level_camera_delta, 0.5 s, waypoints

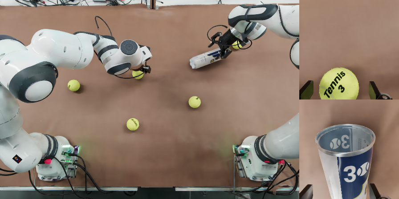R 374 980 633, -46 87 -16, 37 2 -93, 85. L -71 991 521, 5 98 21, 97 1 -25, 85. Camera 1047, -1 95 32, 100 1 0

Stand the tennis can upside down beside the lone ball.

R429457463524500433501 L363398482492505501501
